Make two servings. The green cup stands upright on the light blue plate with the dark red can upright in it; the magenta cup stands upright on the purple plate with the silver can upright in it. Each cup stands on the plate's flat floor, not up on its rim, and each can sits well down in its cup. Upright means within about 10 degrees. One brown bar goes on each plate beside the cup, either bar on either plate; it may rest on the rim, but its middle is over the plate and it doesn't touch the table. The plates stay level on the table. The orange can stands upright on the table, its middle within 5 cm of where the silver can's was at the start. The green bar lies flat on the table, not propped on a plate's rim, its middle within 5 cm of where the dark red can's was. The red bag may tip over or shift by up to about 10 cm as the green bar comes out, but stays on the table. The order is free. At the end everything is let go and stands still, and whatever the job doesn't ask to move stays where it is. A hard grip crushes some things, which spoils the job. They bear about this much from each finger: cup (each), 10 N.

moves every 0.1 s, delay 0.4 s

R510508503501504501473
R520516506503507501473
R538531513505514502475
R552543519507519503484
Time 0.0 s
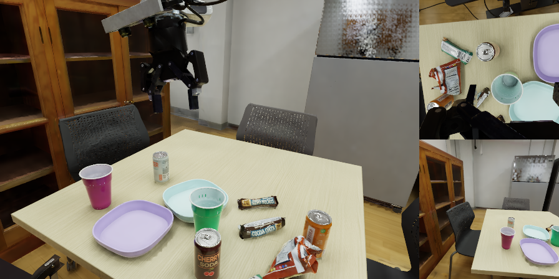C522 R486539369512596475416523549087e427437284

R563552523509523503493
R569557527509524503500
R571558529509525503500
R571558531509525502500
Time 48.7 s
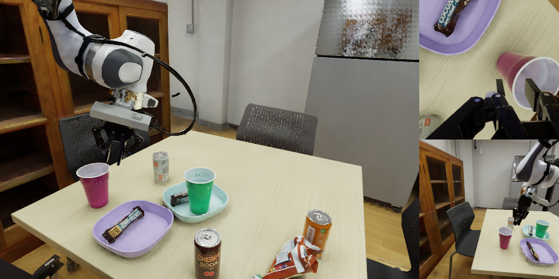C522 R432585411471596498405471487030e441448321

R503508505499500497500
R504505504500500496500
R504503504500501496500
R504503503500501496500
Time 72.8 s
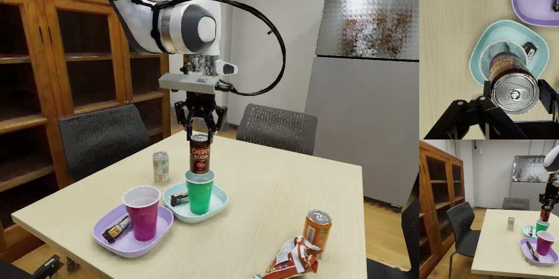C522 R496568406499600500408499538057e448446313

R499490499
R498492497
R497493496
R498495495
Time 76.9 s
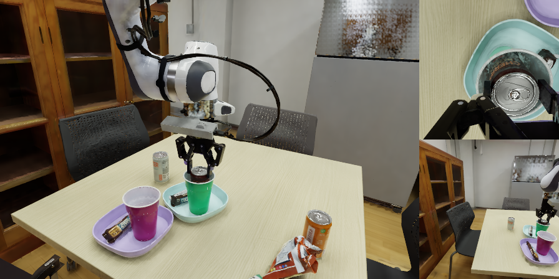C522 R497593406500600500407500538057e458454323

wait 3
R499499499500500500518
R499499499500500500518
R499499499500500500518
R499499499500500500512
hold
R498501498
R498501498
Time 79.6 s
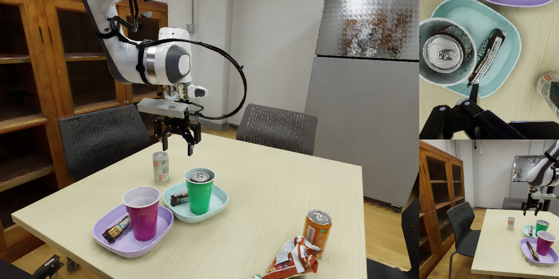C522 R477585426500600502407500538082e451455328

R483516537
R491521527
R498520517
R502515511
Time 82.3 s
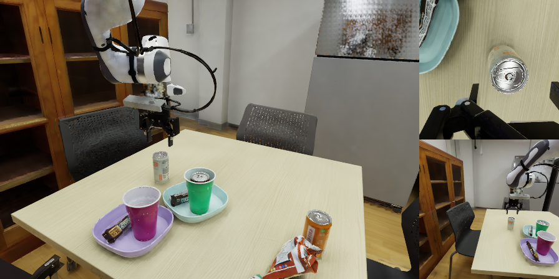C522 R460590451500600500408500538082e449470345

R500521512503500500486
R501512513504500500486
R501507513504500500488
R501504512504500500500
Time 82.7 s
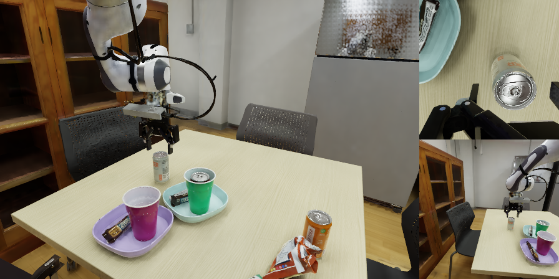C522 R460599448500600496407502538082e449473347

R501504511504500500500
R500505510503500500500
R500505508
R500504506
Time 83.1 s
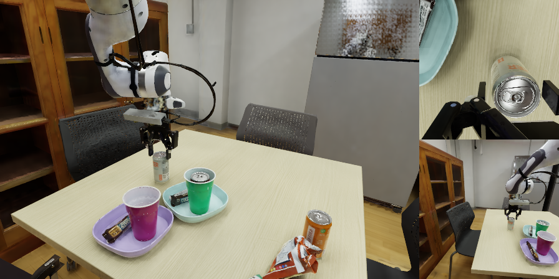C522 R460601449500600497407501538068e449475348

R500503504
R500501502
hold
R500499500500500500460
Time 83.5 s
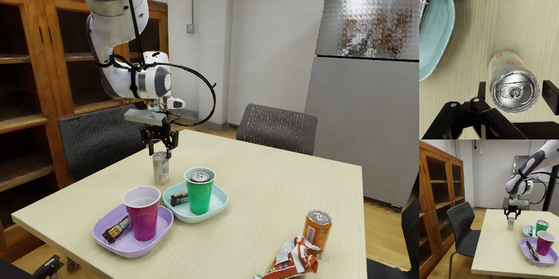C522 R460602451500600499407500538068e449476349

R500499499500500500460
R500499499500500500460
R500499498500500500460
R500499498500500500460
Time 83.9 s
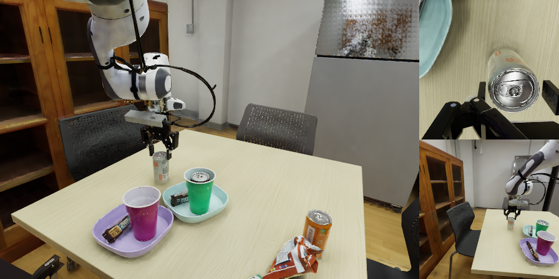C522 R460602452500600499407500538066e449477349

R500499498500500500460
R500499498
R500499498
R500499498
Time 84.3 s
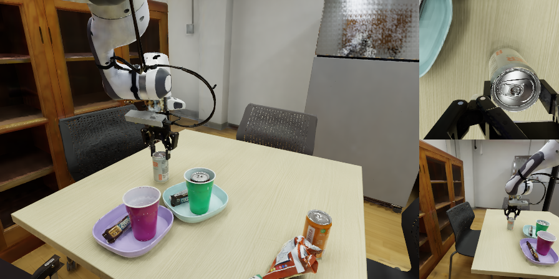C522 R460602452500600500407500538057e449476349

R500499498
R500486497
R499473496
R500450486500501500490
R499429474499502500490
R498423449498505501490
R497425427498507502490
R496438408497508503490
R496450395497509502490
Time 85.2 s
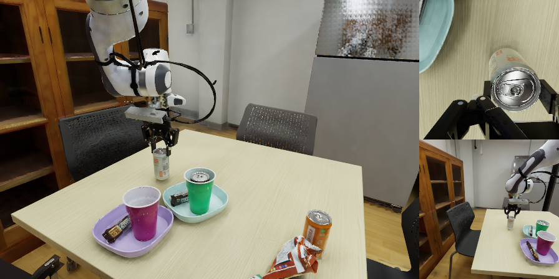C522 R461597453501600501407501538057e449473347

R495459391498509502490
R494462392499510502490
R494463395501510501490
R495463398502509501490
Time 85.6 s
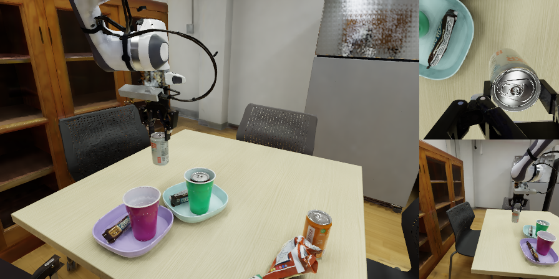C522 R463578439502600501410501543057e445458333

R496464406502507500490
R497466413503506500490
R497478427503505500490
R497489438502504501490
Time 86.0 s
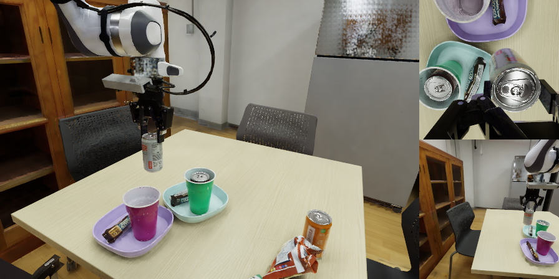C522 R463569411500600497415502553057e438444313

R497502458
R497511475
R498509490
R499505498
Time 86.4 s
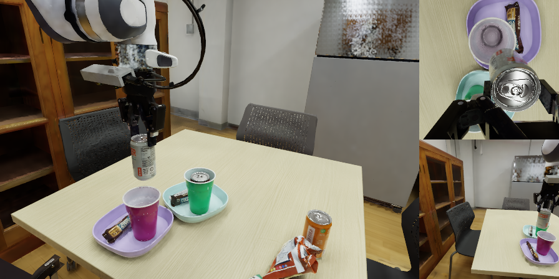C522 R462562386501600498420502560057e427437292

R500500502502498501490
R501497503502498501490
R501497503
R500497503
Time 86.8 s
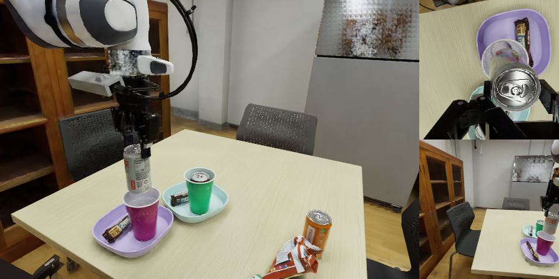C522 R462566379501600498421502562057e424437287

R500497503
R500497502
R499497501
R499497501
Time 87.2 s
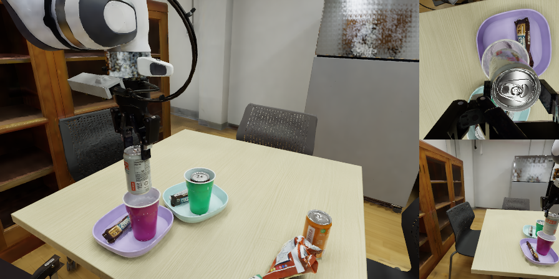C522 R462566379501600498421502561057e424437287

R500497501
R500498500
hold
hold
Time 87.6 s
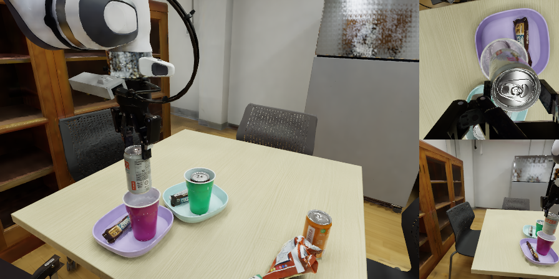C522 R462566379500600499420500560057e424437287

hold
hold
R501509500
R502518501
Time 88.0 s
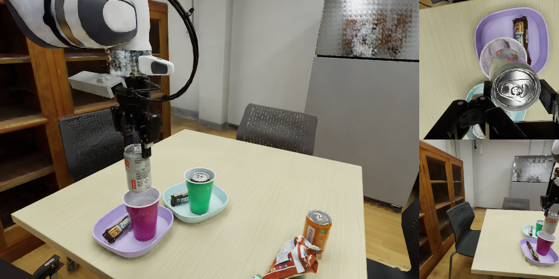C522 R462565380500600500420500560057e424437287

R502533501
R501546501
R501555500
R501558500
R502555501
R501550501
R501542502
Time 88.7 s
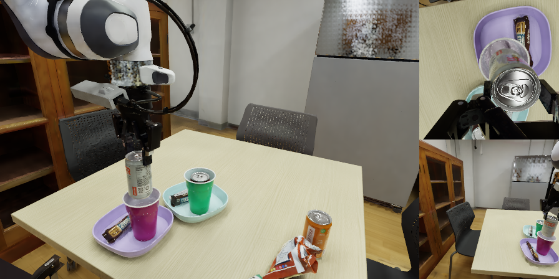C522 R462573379500600500420499560057e427437292

R500535502
R500524502
R501515502
R502509502
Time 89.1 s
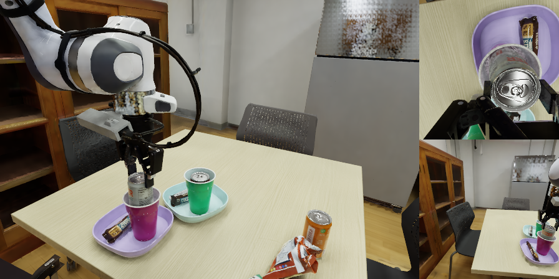C522 R462586379499600500420500560057e433439301

R502505502
R502505502
R502505502
R502505502
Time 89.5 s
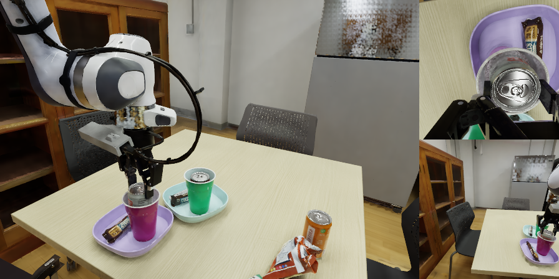C522 R462591379499600500420499560057e436440305

R501504501
R501503501
R500501502
hold
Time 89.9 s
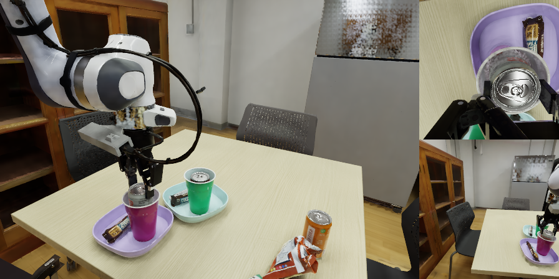C522 R462592379500600500420500560057e437441306

hold
hold
hold
hold
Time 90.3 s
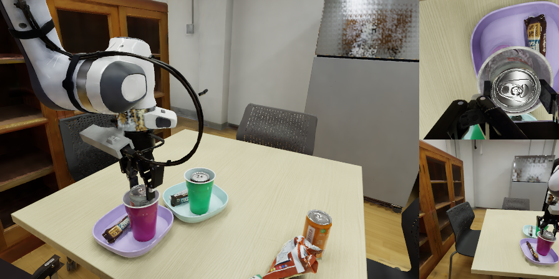C522 R463593379500600499420501560057e438441307

hold
hold
hold
hold
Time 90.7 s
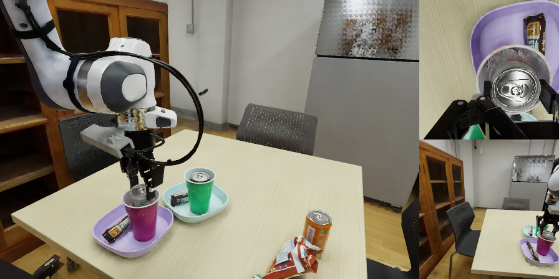C522 R462592380500600499420501560057e438441307

R500500498500501500518
R500500498500501500518
R500500499500500500518
R499500499500500500512
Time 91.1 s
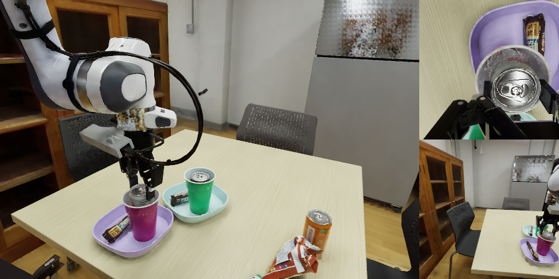C522 R462592380500600499420501560057e438441307

R499500499
R500500499
R500500499
hold
